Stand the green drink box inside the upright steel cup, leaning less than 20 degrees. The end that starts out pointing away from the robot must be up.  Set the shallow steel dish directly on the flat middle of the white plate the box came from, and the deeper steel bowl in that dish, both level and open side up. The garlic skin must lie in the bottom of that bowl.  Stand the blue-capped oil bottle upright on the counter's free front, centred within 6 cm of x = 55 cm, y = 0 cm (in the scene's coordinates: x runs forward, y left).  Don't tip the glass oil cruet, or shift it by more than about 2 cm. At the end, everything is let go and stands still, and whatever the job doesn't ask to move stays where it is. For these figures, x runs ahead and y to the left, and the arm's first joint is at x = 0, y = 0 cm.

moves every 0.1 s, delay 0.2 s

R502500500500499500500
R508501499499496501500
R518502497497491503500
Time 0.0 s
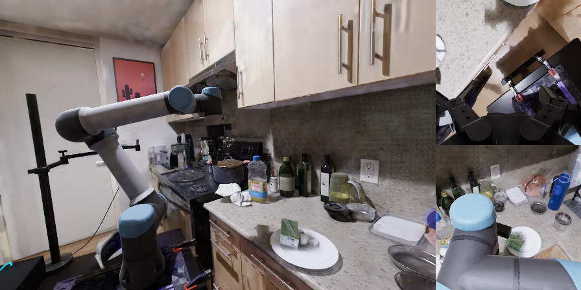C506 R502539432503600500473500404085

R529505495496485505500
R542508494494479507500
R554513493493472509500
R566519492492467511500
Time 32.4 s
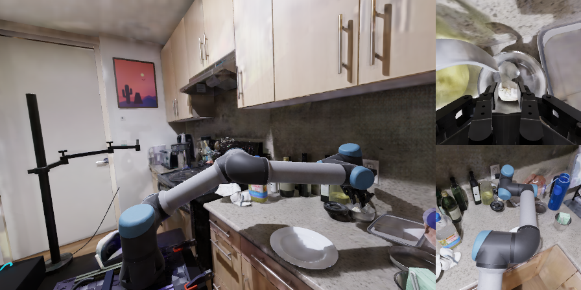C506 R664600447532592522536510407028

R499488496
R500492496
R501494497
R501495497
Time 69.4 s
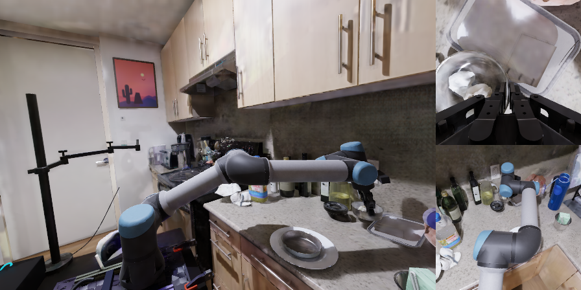C506 R662601426524597493458504409005

R499493488
R499493489
R499494490
R499489490
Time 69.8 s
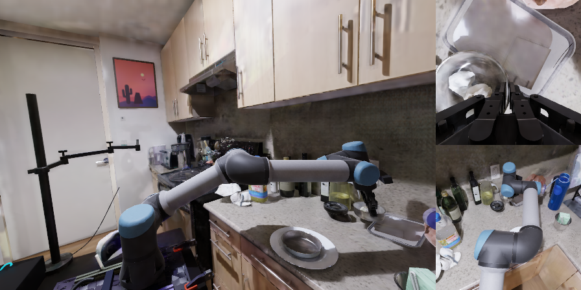C506 R662601424524597493458504409005

R499485489
R499481489
R499484491
R500486493
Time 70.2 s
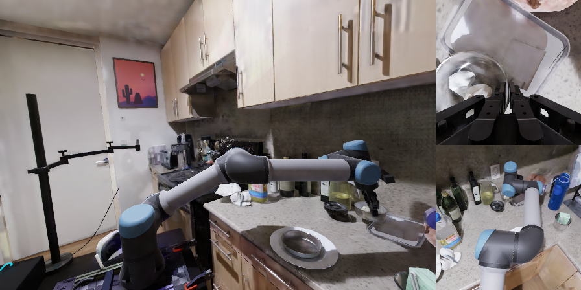C506 R661599422524597493458504409005

R500489495
R501491496
R501493497
R501493497
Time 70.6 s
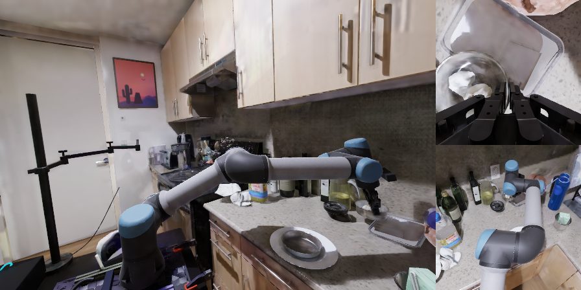C506 R661597420524597493458504409005

R500494498
R500496498
R500497499
hold
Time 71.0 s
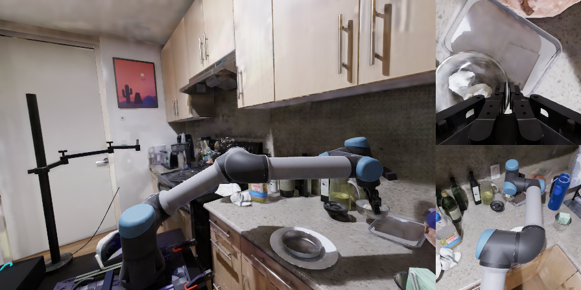C506 R661596420525597493458504409005

hold
R500503501
R500503501
R500503501
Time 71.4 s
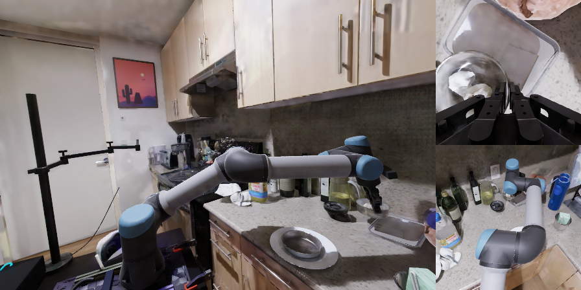C506 R662595419525597493458504410005

R500503501
R500503501
R500503501
R500503501
R499502499
R496500496
R492497490
R486493483
R479487476
R472483469
R463481463
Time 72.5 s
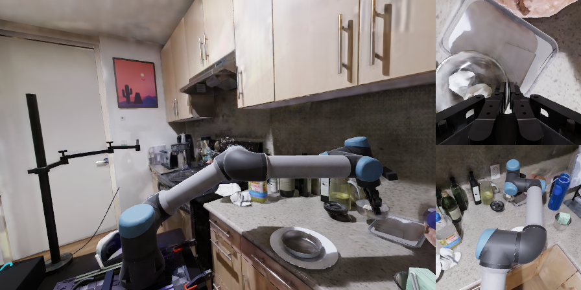C506 R660596418524597493458504409005

R454480459
R444480456
R434481455
R425483455
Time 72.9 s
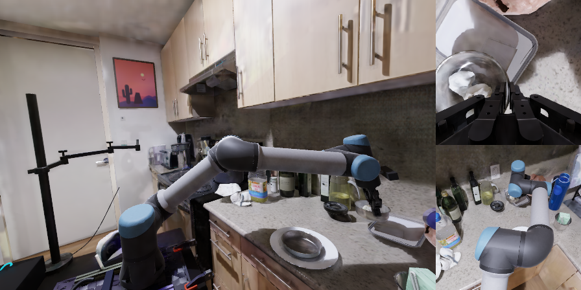C506 R652592410524597493458504409005

R416485457
R408489459
R401493463
R396497467
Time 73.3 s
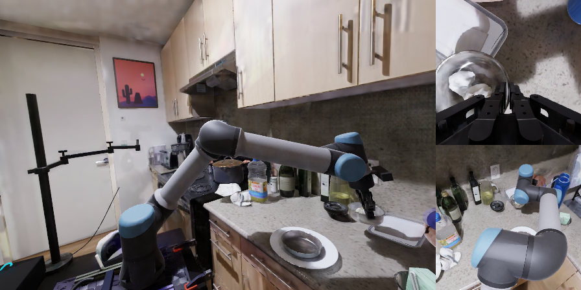C506 R635589399524597493458504409005

R392501472
R392505477
R393508482
R398510487
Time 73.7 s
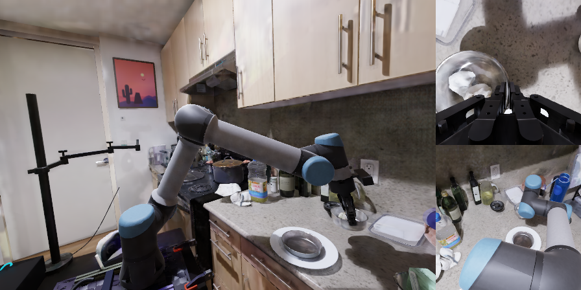C506 R611588391524597493458504409005

R404512491
R414513494
R425512497
R440511499
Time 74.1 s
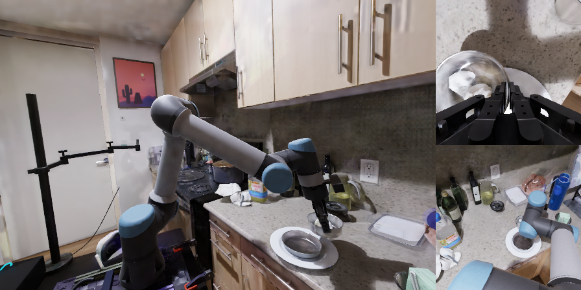C506 R587591388524597493458504409005

R456508500
R471505500
R483502499
R491500499
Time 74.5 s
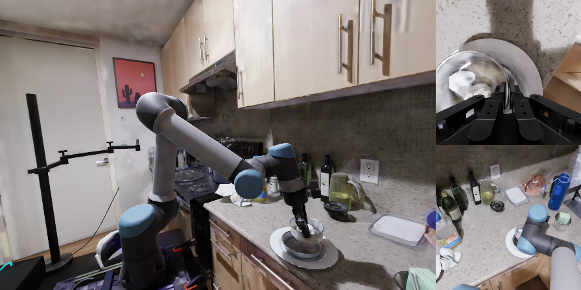C506 R572594388524597493458504409005

R495499499
R497498499
R498498499
R499498499
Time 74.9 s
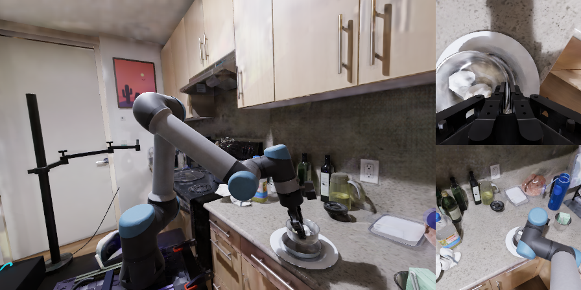C506 R569595388525597493458504409005

hold
hold
hold
hold
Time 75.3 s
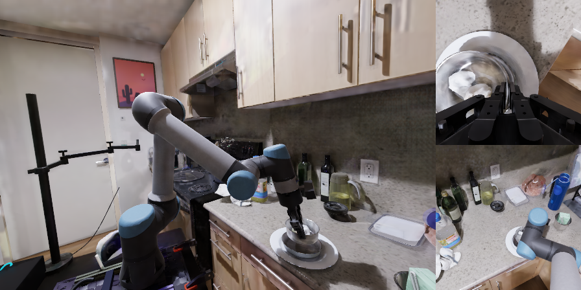C506 R569594387525597493458504409005

hold
R500511500499500501495
R500531500
R500540501
R500537501
R499527502
R499517502
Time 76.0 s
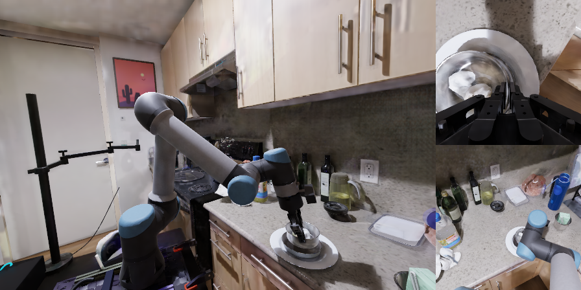C506 R569599387525597492458504410005

R499510502
R500506502
R500504501
R500503501
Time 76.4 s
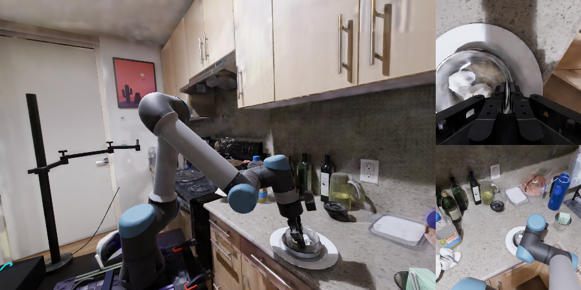C506 R569603387524597492458504410005

hold
hold
hold
hold
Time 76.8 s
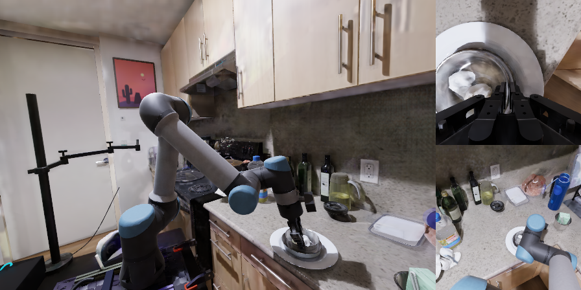C506 R569604387524597492458503409005

hold
R500499500500500500514
R500499500500500500508
R500499500500500500508
R500499500500500500508
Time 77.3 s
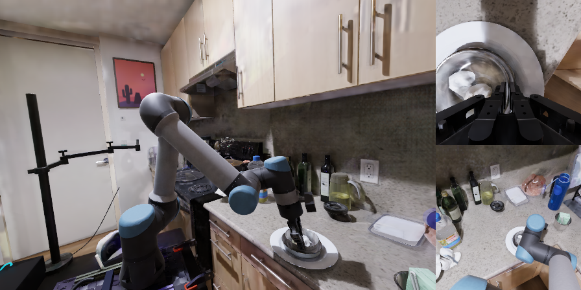C506 R569604387524597492458503409005

hold
hold
hold
hold
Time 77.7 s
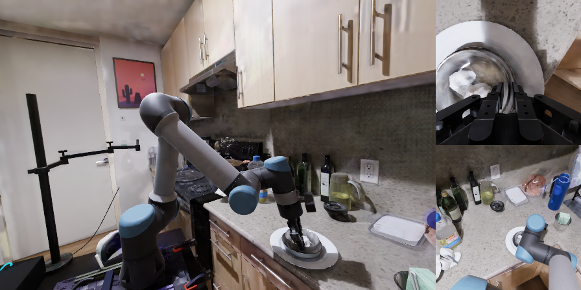C506 R568605387524597492458503409013

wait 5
R499494500
R498488501
R496483501
R497479501500500500540
R497477501500500500540
R498476501500500500540
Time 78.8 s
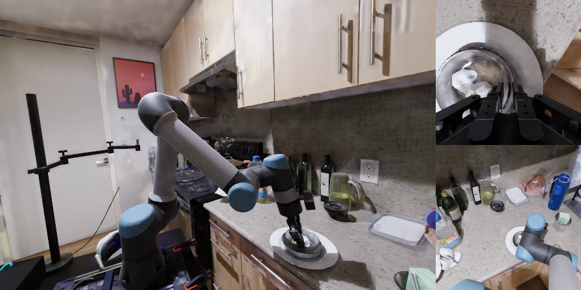C506 R568602388524597492458503409013

R499475500500500500540
R499475500500500500540
R500476500500500500536
R500482500500500500522
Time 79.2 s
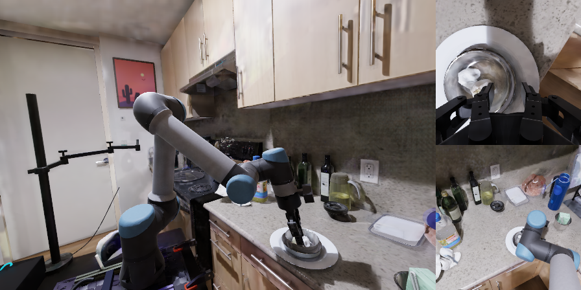C506 R567597388524597492458503409045

R500488500500500500521
R500493500500500500512
R500496500
hold
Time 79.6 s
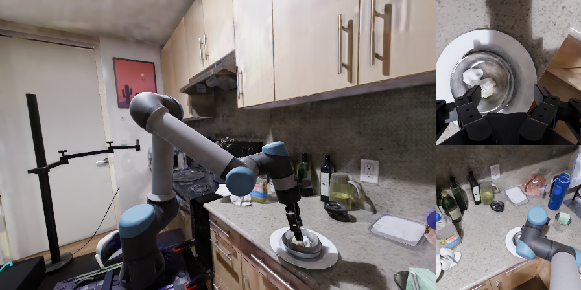C506 R567592388524597492458503409073

hold
hold
hold
hold
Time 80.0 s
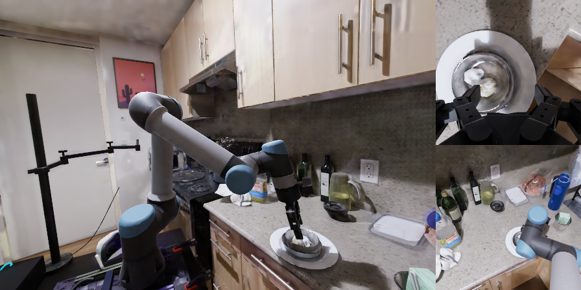C506 R567591388524597492458503409074

R503499507500498499500
R510492527498493495500
R520480558497485490500
R527465596495476483500
R528450636495468476500
R522456616496472480500
R513445642497467476500
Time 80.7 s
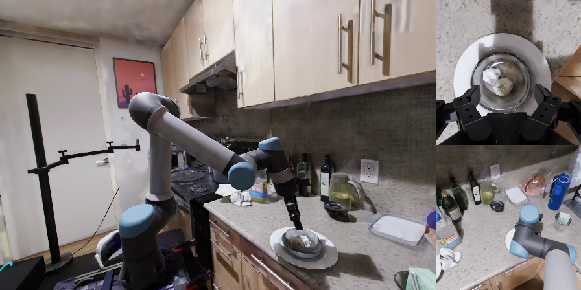C506 R571587400532595493468504405074

R506458607498476482500
R494446635499470477500
R492457605500477482500
R478444633501471478500
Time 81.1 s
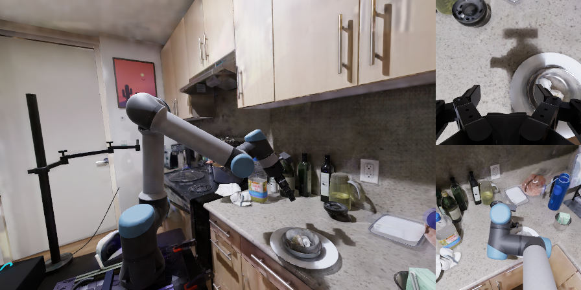C506 R576575430549587500493504400074

R480456603501478483500
R464445626502472479500
R469457596502479484500
R454448613503475481500
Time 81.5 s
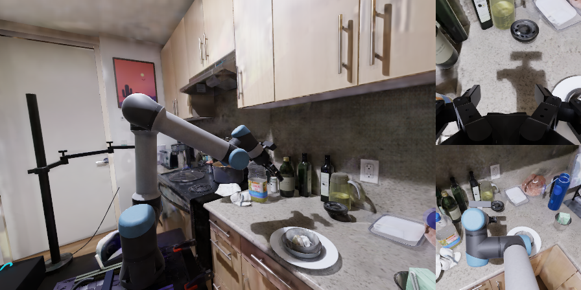C506 R573564458561578512515504401074

R443444616504473480500
R451455593504479484500
R449456586504480484500
R457466566504484488500
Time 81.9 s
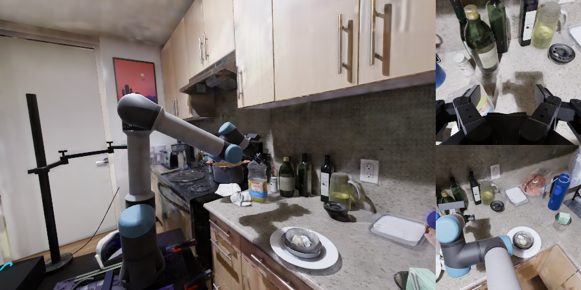C506 R563552485569568527535502406074

R469476545503489491500
R480484528502493495500
R489491515501496497500
R494495507
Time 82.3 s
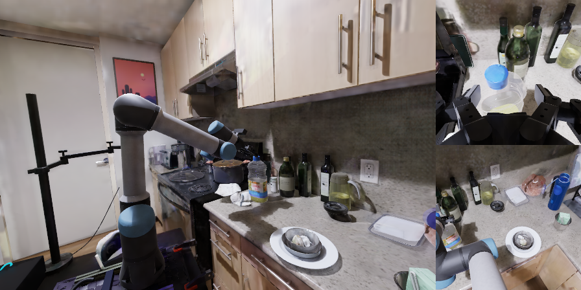C506 R553544502571559539548500412074

R497497504
R499498502
hold
hold
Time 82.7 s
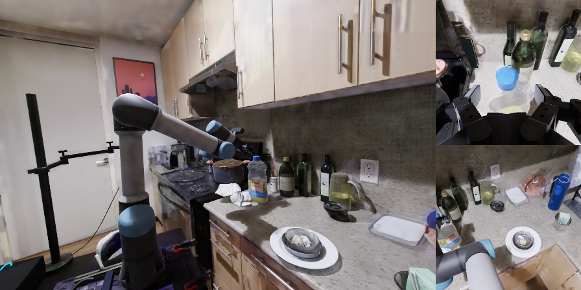C506 R551542505571558541550500413074

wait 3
R513510507
R536528520
R547540527
R542536524
R530528517
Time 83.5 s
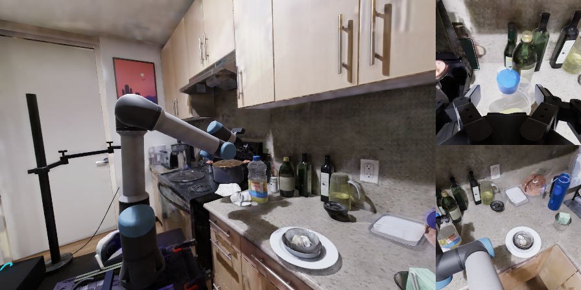C506 R554544507571557541550500413074

R518518510
R509511505
R504507502
R502505501
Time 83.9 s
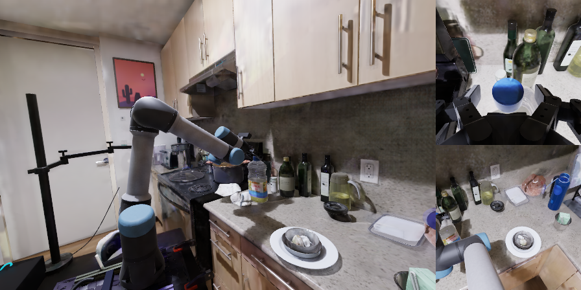C506 R562550511571557541550500413074

R501504500
R500503500
hold
hold
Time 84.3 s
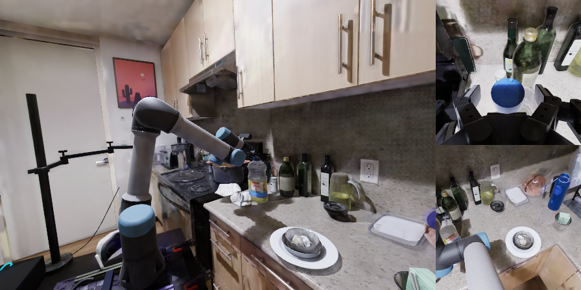C506 R563552512571557541550500413074

hold
hold
R500499500500500500460
R500499500500500500460
R500499499500500500460
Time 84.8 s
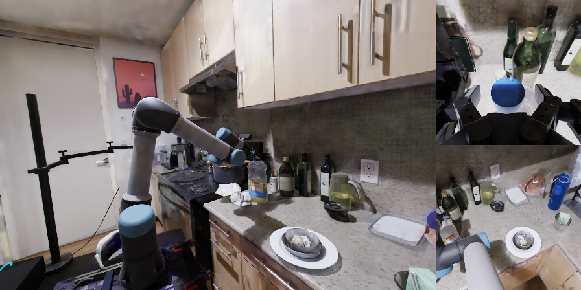C506 R563552512571557541550500413074

R500499499
R500499500500500500460
R500499500500500500460
R500499500500500500461
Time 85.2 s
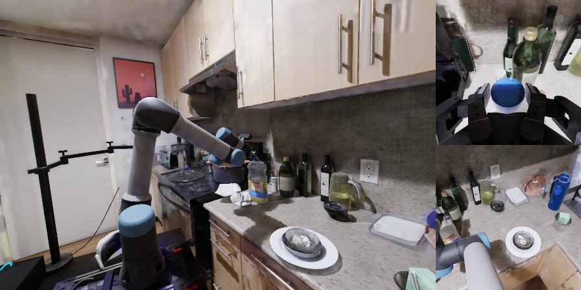C506 R563552512571557541550500413044

R500499500500500500461
R500499500500500500461
hold
hold
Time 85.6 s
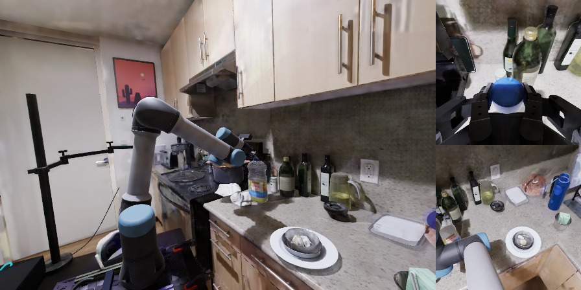C506 R563552512571558541550500413039

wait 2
R500496500
R500493500
R500487500
R500482500
R500481500
R500479500
R500478500
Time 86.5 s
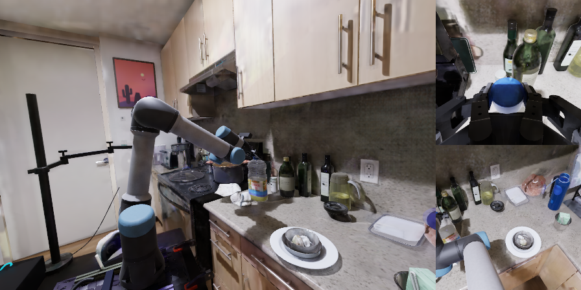C506 R563550512571558541550500413039

R500478500
R500477500
R500476500
R500478500
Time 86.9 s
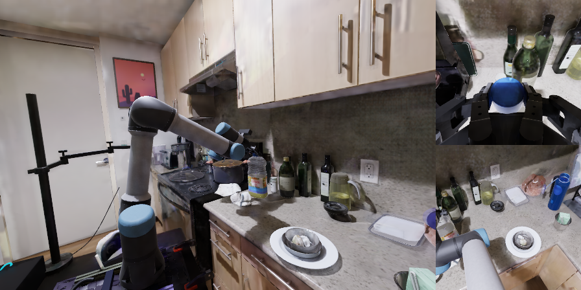C506 R563545512571558541550500413039

R500483500
R500488500
R500493500
R500496500
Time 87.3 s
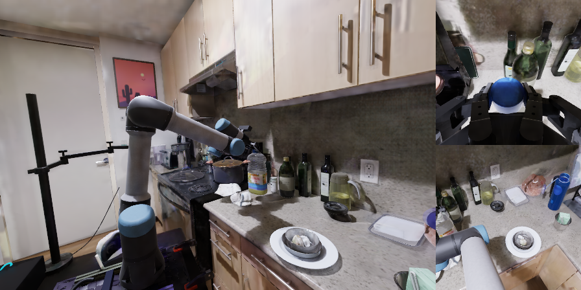C506 R563540512571558541550500413039

R500498500
hold
hold
hold
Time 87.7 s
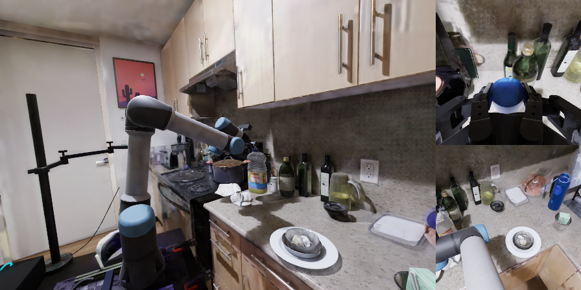C506 R563538512571558541550500413039

hold
R502500485
R504500449500502500490
R502503402500504501490
R494508360500506501490
R493509379500505501490
R481514370500506500490
R473518381500506500490
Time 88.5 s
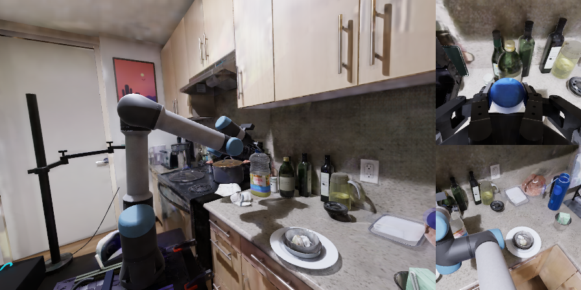C506 R563538493572558539548500412039

R472518400500505500490
R477515429500504500490
R484512457
R490509477
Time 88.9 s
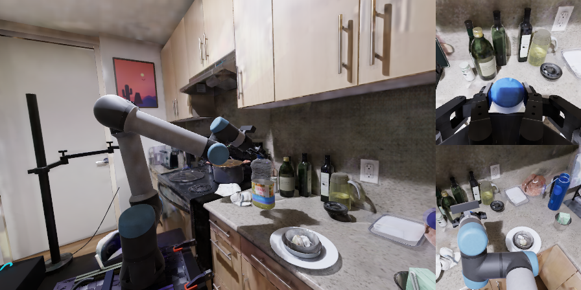C506 R559540464574557536544500410039

R495507489
R497506494
R498505497
R499504498
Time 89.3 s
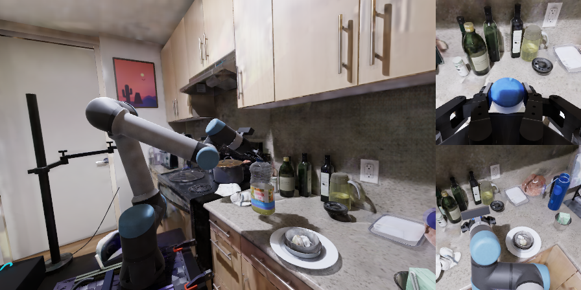C506 R556542457575557535542500409039

R499503499
hold
hold
hold
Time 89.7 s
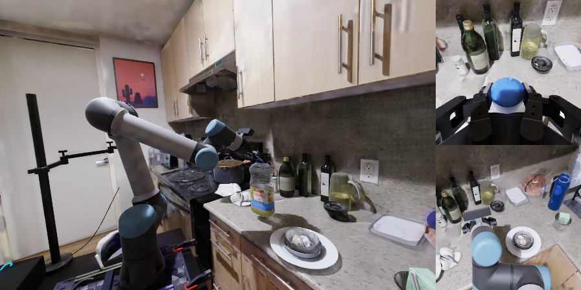C506 R555543456574557534542500409039

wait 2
R501508501
R501523501
R501531501
R500528501
R500521501
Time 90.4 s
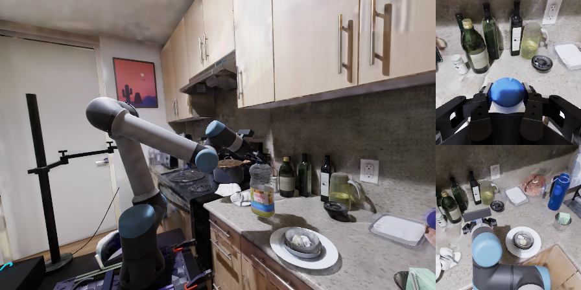C506 R555545456574558534542500409039

R500513501
R500507501
R500504501
R500502501
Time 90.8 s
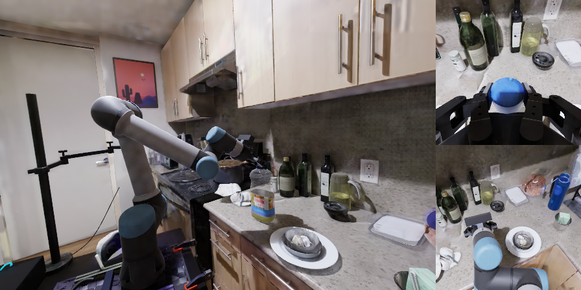C506 R555550456574557534542500409039

hold
hold
R499500500500500500540
R499500500500500500540
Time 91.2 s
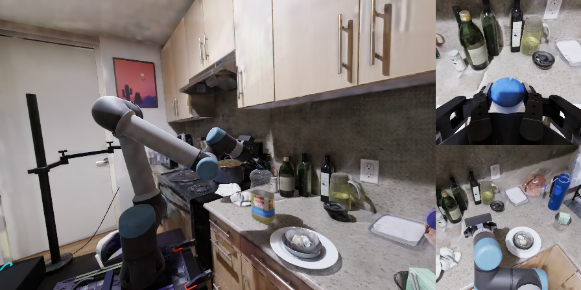C506 R555551456574558534542500409039

R500500500500500500540
R500499500500500500540
R500499500500500500536
R500499500500500500522
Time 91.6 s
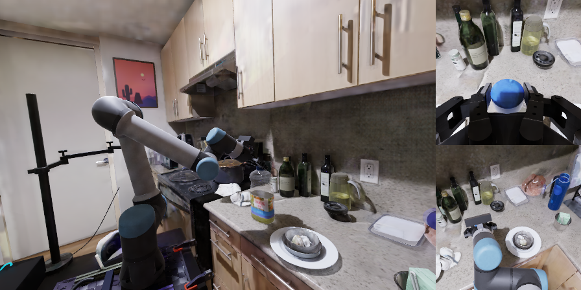C506 R555551456574558534542500409051

R500499500500500500508
hold
hold
hold
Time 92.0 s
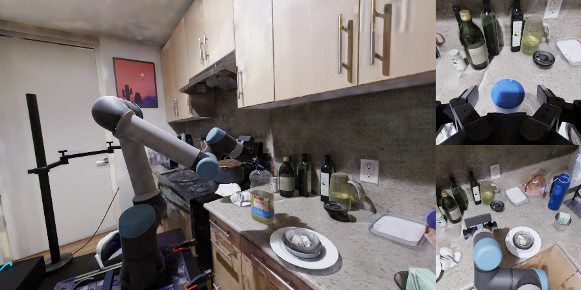C506 R555551456574558534542500409080

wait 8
R496494497
R484478489
R467460480
R450447473
R440444472
R444454476
R458470484
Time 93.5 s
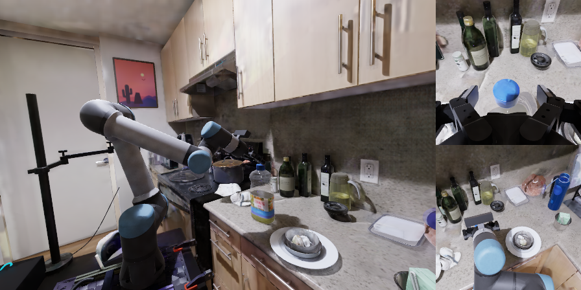C506 R549542452574557534542500409080

R473484490
R485494495
R492500497
R496502498
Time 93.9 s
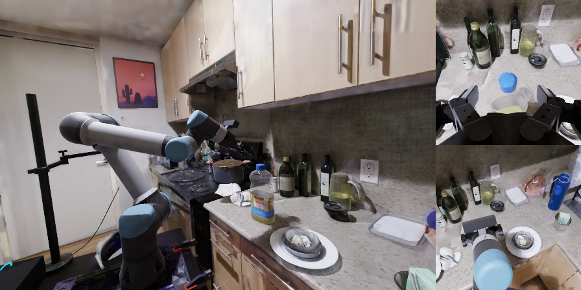C506 R538533448574557534542500409080

R498503499
R499504499
R500503499
R501502500
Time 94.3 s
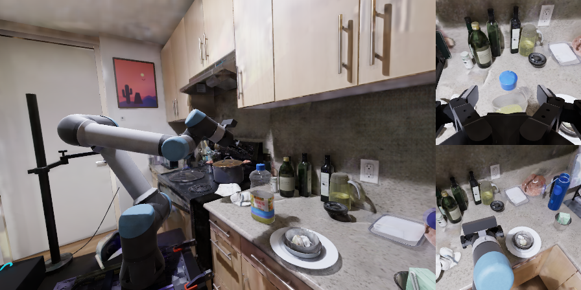C506 R537532447574557534542500409080

R501501500
hold
hold
hold
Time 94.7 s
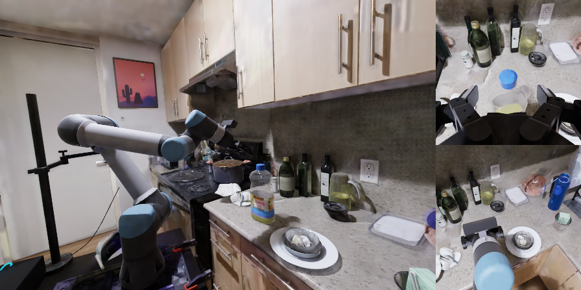C506 R537533447574558534542500409080

hold
hold
hold
hold
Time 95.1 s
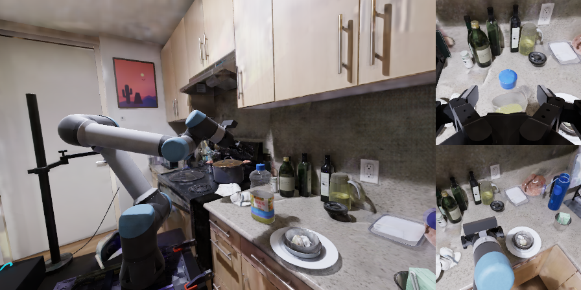C506 R537533447574558534542500409080

hold
hold
hold
hold
